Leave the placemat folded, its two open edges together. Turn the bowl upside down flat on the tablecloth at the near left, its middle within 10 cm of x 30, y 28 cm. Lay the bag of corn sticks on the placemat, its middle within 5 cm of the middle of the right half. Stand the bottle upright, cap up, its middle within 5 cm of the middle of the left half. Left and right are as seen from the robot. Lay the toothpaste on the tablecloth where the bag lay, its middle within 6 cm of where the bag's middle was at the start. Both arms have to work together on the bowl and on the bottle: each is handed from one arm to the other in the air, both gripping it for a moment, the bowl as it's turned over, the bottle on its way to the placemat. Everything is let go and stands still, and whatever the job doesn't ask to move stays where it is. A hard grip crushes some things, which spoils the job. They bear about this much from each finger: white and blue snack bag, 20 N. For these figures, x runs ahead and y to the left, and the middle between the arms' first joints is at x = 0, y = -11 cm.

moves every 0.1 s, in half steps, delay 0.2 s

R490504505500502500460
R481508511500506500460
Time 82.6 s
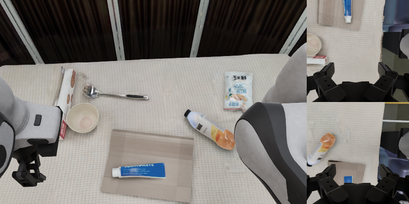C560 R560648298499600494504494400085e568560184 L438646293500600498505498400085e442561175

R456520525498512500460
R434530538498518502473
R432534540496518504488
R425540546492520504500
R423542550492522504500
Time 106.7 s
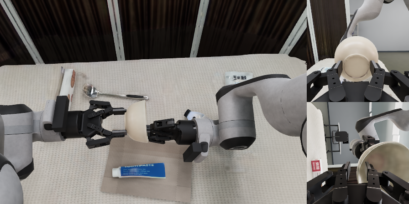C560 R490670322402480493520402502032e577576275 L482656323600500505505500400054e442562251

R516504509 L496504498
R514504507 L496504498
R508502502 L496502498
L496502500
L496502500
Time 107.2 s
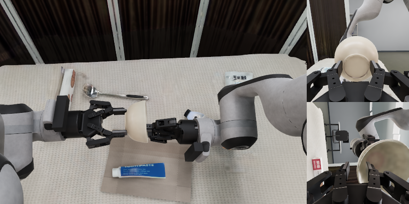C560 R491670323402481495519402501033e577576275 L482656323600501505505500400054e442562251

R498500496
R510504497
R522506499
R552510503502500500513
R578514509504500502513
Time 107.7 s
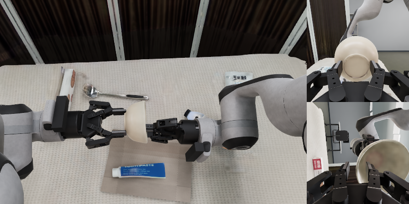C560 R492670322402481494519402501033e578576275 L482657323600501505505500400054e442562251

R580512511504500502512
R569512518512500503500 L496502498500500502490
R553510525522496501500 L492504498500500504490
R544512531536490500500 L474514492499498514490
R544514539544488501500 L459522488499498524490
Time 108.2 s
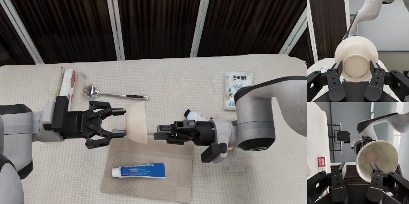C560 R506672322402483493517402497046e582576275 L481657322600501504504499400054e442562251

R545516545548486501500 L439530482500498536490
R549520547550486501500 L429528478499498544490
R538520540538490502500 L445512483500496534490
R538522538538490504500 L445508479502494536490
R540522536540488504500 L444514471502496538490
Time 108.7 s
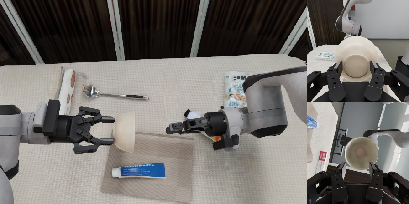C560 R514673326402490482515405474046e584577275 L471665319598519502503498400054e440561249

R532520532534490504500 L456514471500496532490
R538520538536490502500 L450514469500494534490
R542520539540488502500 L444520469502494538490
R534518534534490504500 L453516473502494532490
R538518538536490504500 L450514471502494532490
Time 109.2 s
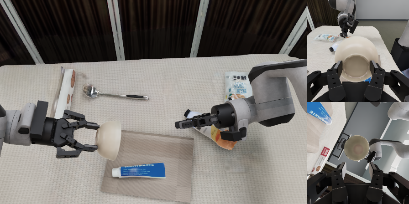C560 R521675329403497474516413453046e586580276 L459670316591542502503498400054e436557240

R542522539538488502500 L444518469502496536490
R534520534532490502500 L455516473502496532490
R538520538536490502500 L450516473504494534490
R540520538540488502500 L446520471504496538490
R534520534534490504500 L455516473504496532490
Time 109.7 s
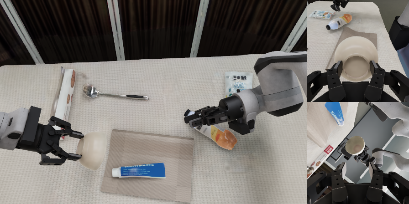C560 R529676333405505469517425436046e587581277 L447676312578562501503497400054e434555231

R538522538536488502500 L453516473504496532490
R542524539540488502500 L448520471504496536490
R534522536534490502500 L459516478504496532490
R536522538536490502500 L455518475506496534490
R540526540540488500500 L447522475506496538490
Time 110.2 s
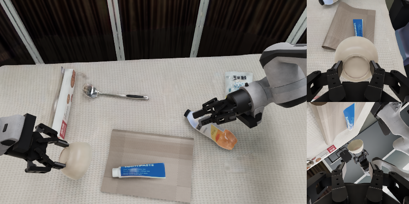C560 R536678337408514465521441422046e589582278 L434682307562579499503497400054e431554225

R532526536534490500500 L459518480506496532490
R536528542536490500500 L455518477506496534490
R539530544540490498500 L447522475506498538490
R532530542536492498500 L459516480506498532490
R535530544538490498500 L455518479508498535490
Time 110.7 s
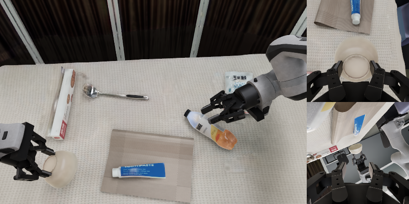C560 R544679340410523463526459412046e590583278 L422688302542591498504496400054e431553221

R539532544542490498500 L447522479508498539490
R532530540536490498500 L459516484508498533490
R537532544538490498500 L457520481508498533490
R541534547544488499500 L451526481508498537490
R549536551550488497500 L455534485508498535490
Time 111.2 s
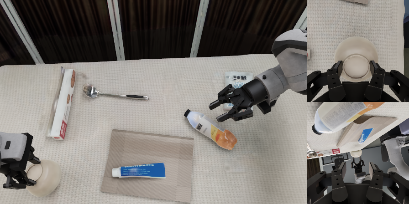C560 R551682344413534464531480407046e591583277 L410694298519598496504495400054e431553220

R553536553554486497500 L467542488508498529490
R555536553554486497500 L484548497507500518490
R555536553556486497500 L496552502505500510490
R555536553556486497500 L504546508506500506490
R555536551556486497500 L505540510506500504490
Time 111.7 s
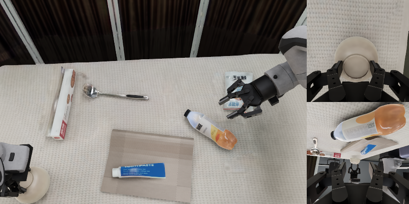C560 R561686349417546469539508408046e593583277 L401700294502600497506497400054e432553223

R555534551554486495500 L509526513506500502490
R555534551554486495500 L511516515506502500490
R553532551554486495500 L511506517508502500522
R553532551556486495500 L511504517508502500522
R553532551556486495500 L511504515508502500522
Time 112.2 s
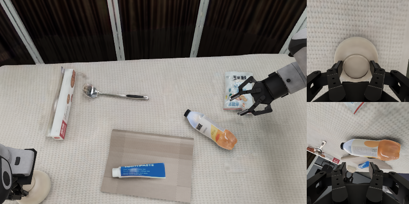C560 R573690355420557480547536419046e595583275 L401706293500600496506496400054e432554230

R551532549556486495500 L511504515508502500514
R549534549554486497500 L511496511
R547536549554486497500 L510488505
R543536547552488499500 L506460500
R535534546548490499500 L504436500
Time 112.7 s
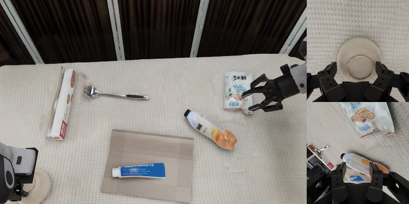C560 R585694361424565494556559441046e598583274 L401706295499600499505499400076e432555230

R525530544542492500500 L504422498
R521526545540494502500 L500426498
R519524545538496504500 L498440494
R517522545534498504500 L497456490
R514520543530498504500 L497472488
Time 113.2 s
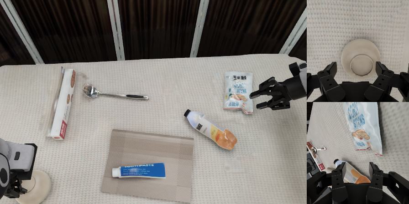C560 R594699365427568504562569464046e602585273 L402700296500600499504499400076e432553224

R510518541526500504500 L499480488
R506516542524500505500 L499484488
R506514542522502505500 L499484486
R508514543522502505500 L499484486
R506512542518502505500 L499484486
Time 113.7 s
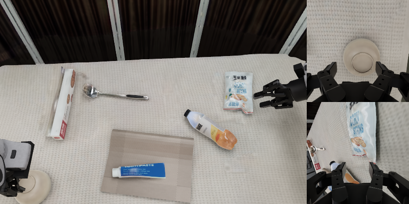C560 R598701367427567511564573478046e605586272 L402697297500600500504500400076e432553219

R504512540516504505500 L499484490
R502512540516504505500 L500486492
R498510540514504505500 L502490494
R496510538512504507500 L502496496
R496508536510506507500
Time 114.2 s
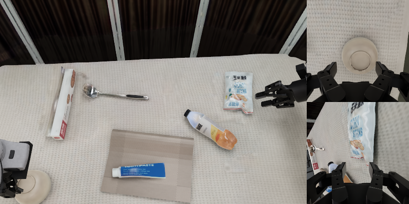C560 R600702368427567513565574483046e606587272 L402695295499600500505500400076e432553217

R496508536508506506500 L502504500
R496508536508506506500 L500506502
R494508536508506506500 L498504502
R496510530506504504500 L498504504
R497508520 L496504504
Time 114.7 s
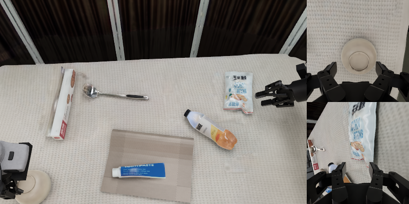C560 R600702369427566515564575484046e607588272 L402694295500600500505500400076e432553215

R499504510 L498504504
R500500504 L496504504
R502496500 L496504504
R500494498 L496504504
R500496496 L498504504
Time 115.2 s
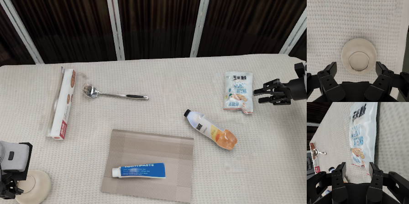C560 R599703373426564518563577485046e608591274 L402694295500600500505500400076e432553215

R498496496 L498504504
R498496494 L498502504
R498496494 L498502504
R498496494 L498500504
R498496494
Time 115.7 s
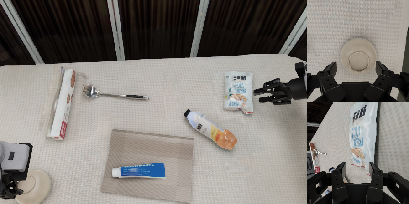C560 R599703373426564518563576485046e608591274 L402695294499600500505500400076e432553216

R498496494
R498496494
R498496494
R498498494
R498498494
R496500494
R496500494
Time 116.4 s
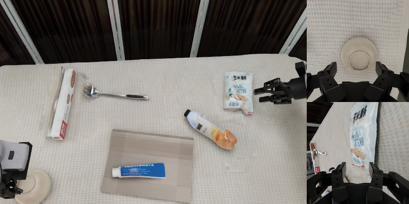C560 R599703373426565518563576485046e608590274 L402695295499600500505500400076e432553216

R498502494
hold
hold
hold
hold
